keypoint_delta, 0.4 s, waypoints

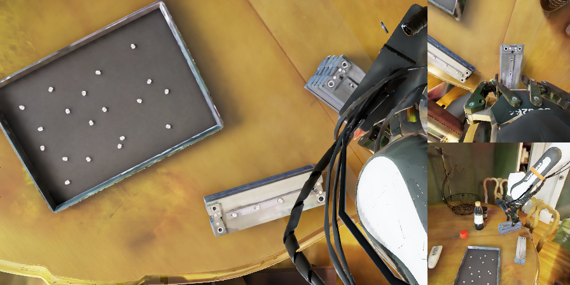R 316 615 -14, -1 100 0, 58 1 81, 66. Camera 681, 15 98 -9, 99 -15 0

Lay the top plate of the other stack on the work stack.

R499499500523500529481500470
